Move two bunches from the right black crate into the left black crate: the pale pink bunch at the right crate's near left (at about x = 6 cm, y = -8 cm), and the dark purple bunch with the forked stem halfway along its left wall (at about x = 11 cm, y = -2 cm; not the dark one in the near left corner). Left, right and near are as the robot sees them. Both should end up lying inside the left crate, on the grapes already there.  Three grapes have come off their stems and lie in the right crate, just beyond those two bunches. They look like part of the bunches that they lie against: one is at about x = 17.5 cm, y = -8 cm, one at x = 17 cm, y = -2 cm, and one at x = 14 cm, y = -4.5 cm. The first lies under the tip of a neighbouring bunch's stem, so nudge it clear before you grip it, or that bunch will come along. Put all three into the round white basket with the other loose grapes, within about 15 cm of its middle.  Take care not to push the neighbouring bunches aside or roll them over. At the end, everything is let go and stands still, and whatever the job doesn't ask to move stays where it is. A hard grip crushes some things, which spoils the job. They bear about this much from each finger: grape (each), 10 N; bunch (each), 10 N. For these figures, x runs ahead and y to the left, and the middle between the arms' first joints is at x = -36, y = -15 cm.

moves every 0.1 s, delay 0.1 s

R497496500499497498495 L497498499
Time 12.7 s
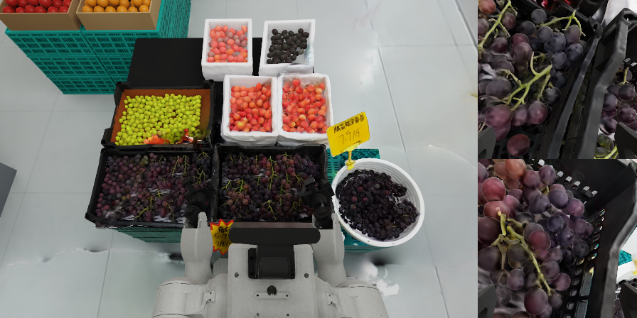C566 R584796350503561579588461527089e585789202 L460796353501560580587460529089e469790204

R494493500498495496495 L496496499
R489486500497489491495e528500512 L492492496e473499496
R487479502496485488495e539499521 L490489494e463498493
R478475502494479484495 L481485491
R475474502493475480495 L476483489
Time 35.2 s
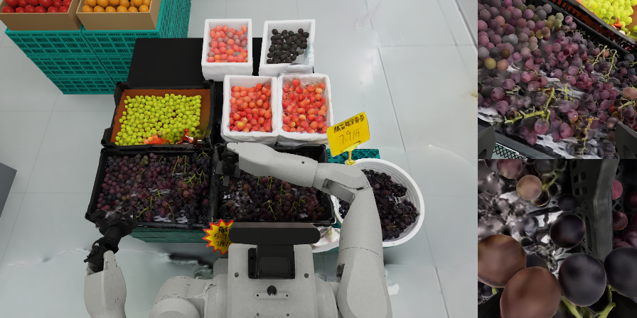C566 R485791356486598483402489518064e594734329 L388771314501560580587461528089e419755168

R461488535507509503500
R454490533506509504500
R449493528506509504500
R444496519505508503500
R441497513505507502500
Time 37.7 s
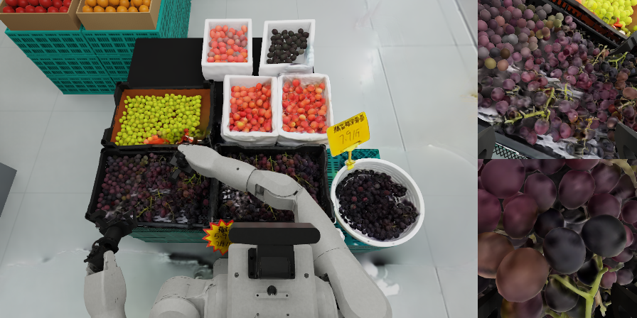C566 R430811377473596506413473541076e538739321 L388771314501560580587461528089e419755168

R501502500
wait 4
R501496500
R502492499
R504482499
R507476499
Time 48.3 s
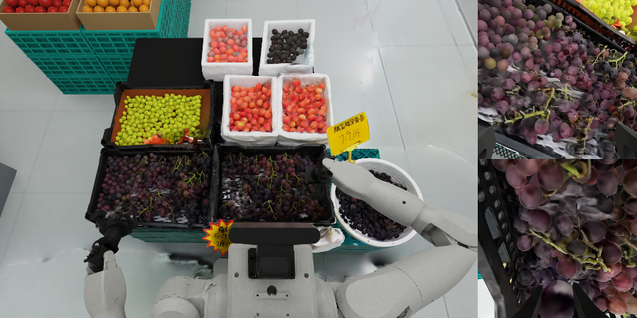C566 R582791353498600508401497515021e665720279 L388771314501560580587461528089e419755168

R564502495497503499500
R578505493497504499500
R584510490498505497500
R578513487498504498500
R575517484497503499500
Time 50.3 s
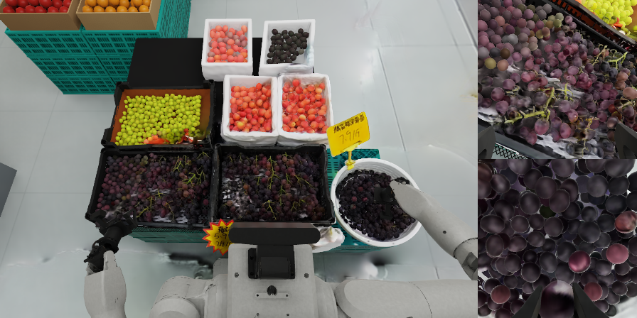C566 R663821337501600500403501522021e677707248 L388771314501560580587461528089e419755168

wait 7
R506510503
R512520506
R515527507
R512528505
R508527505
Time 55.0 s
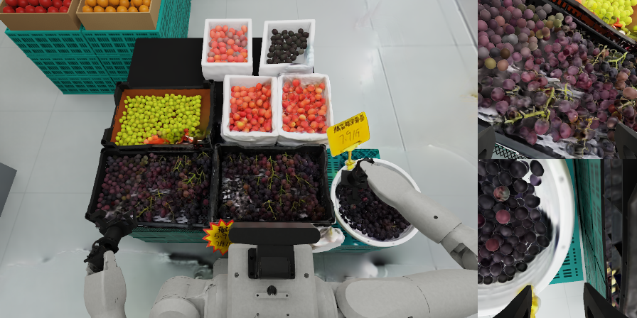C566 R616794349502600503402501518037e674711262 L388771314501560580587461528089e419755168

R424493507502496502500
R422496507502496502500e473532541
R422498505501496501500e468536542
R420502502501497501500
R416505497500496501500e458533546
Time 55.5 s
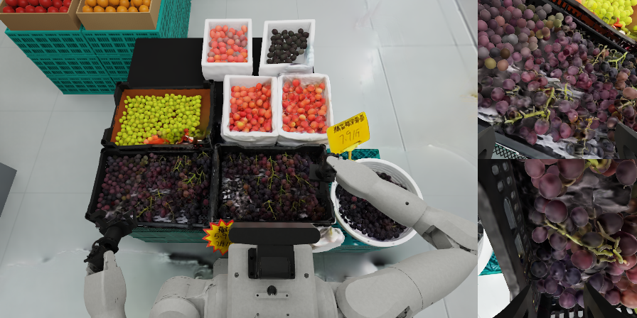C566 R583790355501600508401500514037e663722280 L388771314501560580587461528089e419755168

R412501500501496501500e452531549
R410499503501496501500e446529551
R407498504502496501500e439526552
R404498505502496500500e433523554
R399498506502496500500e426519555
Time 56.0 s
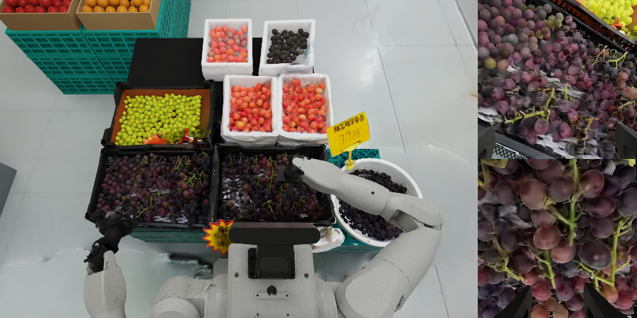C566 R551792355500600508401499510037e646734298 L388771314501560580587461528089e419755168

R396499506503496500500e420516553
R393501506503496501500e415513552
R394505504503496500500e413510547
R396509503503496500500e412509543
R406515502503496500500e418507535
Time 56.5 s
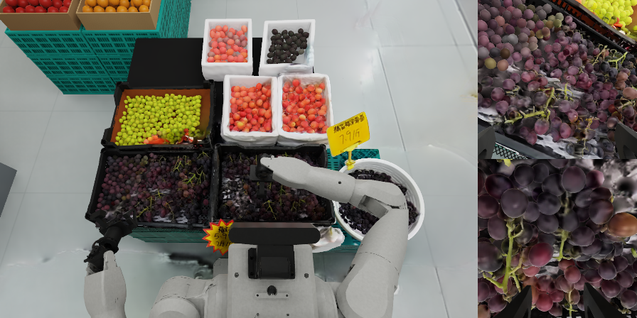C566 R522794357500600510400499507037e623739314 L388771314501560580587461528089e419755168

R416521502502496500500e425507528
R433527502502497500500e439507519
R449530503e453508511
R472526502e473507504
R490519502
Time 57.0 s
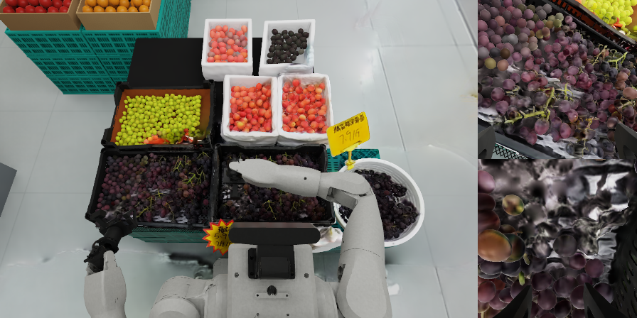C566 R494804359499599512400499502037e600742323 L388771314501560580587461528089e419755168

R503514504
R504510505
R501505501
hold
hold
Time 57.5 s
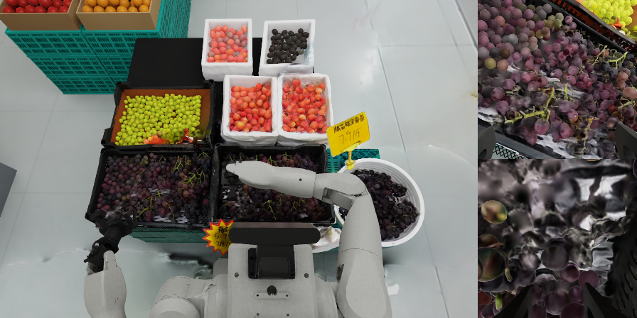C566 R494809359500599512400499503037e597744323 L388771314501560580587461528089e419755168

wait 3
R501508501
R502515503
R502520502
R501521500
R500518501e497514491
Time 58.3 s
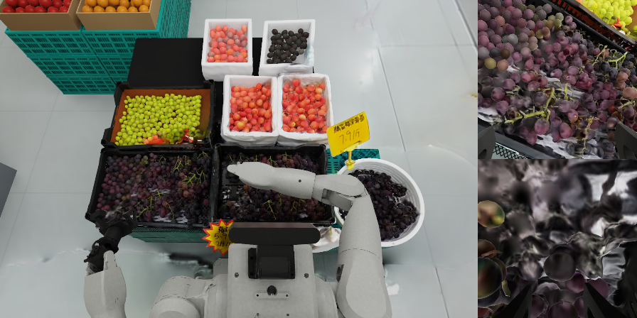C566 R495815361500599513400499503037e597746322 L388771314501560580587461528089e419755168

R500516501e496515490
R498514498
R499511498
R498506500
R499503501
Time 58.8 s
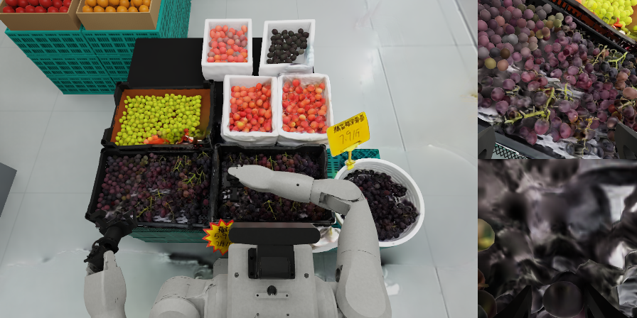C566 R496822361500599512400500503037e596750319 L388771314501560580587461528089e419755168

R499500501500500500495
R499499500500500500495e499504497
R499499500500500500495e500504497
R498500499500500501495
R499500499500500500495
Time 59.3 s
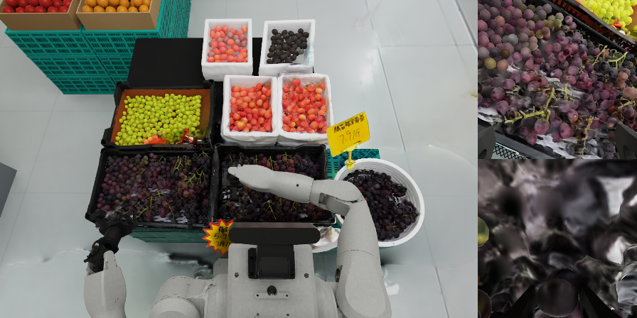C566 R495822362499599512400499503031e596751318 L388771314501560580587461528089e419755168

R500499500500500500495
R499499500500500500495
R499500500500500500495
R500500500
hold
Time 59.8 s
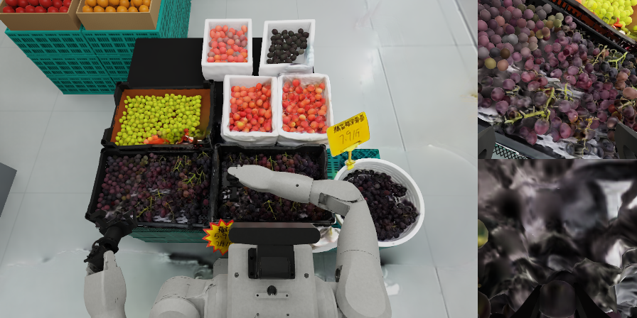C566 R495822362499599512400499503022e596751318 L388771314501560580587461528089e419755168

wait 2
R500500500500500500495
R500500500500500500495
R500500499500500500495
R500500500500500500509
hold
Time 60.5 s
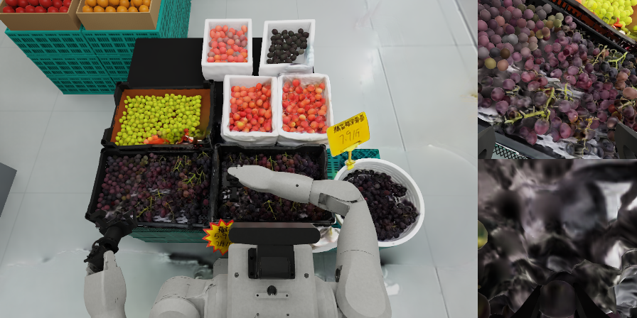C566 R495822362499599512400499503022e596751318 L388771314501560580587461528089e419755168

R500498499
R500496499
R501490499
R499483499
R499474499
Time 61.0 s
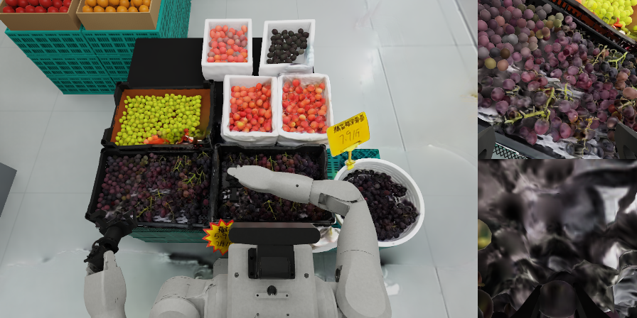C566 R495821360500599512400500502022e596751318 L388771314501560580587461528089e419755168

R502467501
R503465502
R503467502
R502477500
R501484499
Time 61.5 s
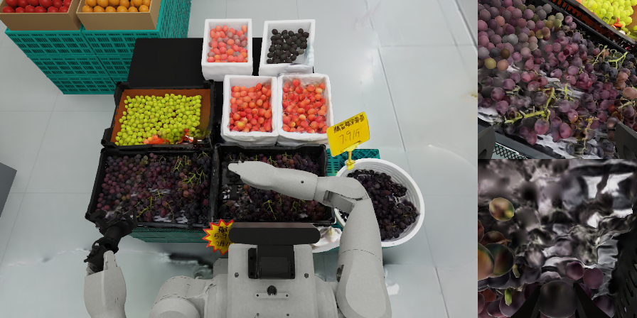C566 R495807360500599512400499502022e599747320 L388771314501560580587461528089e419755168

R500492500e503489506
R500496500e502491506
R500496502
R499496503
R499498501
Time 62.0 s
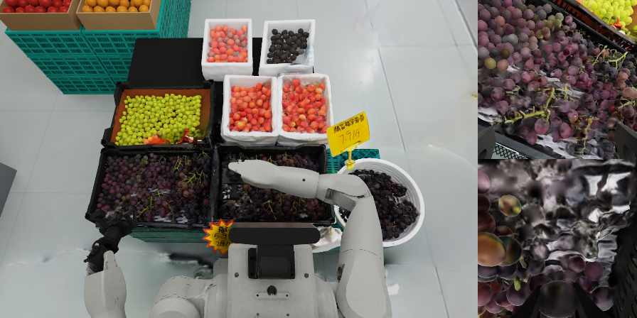C566 R496804359500599512400500502022e599744322 L388771314501560580587461528089e419755168

R499498501
hold
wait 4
R504496499
R509493498
R520486497
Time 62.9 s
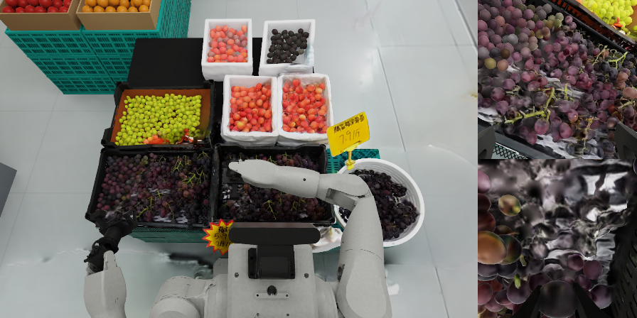C566 R496803359499599512400499502022e601743322 L388771314501560580587461528089e419755168

R528482498500501500500e528482502
R544481497499503499500e541477498
R555479500500503499500
R566485499499503499500
R573491498498504499500
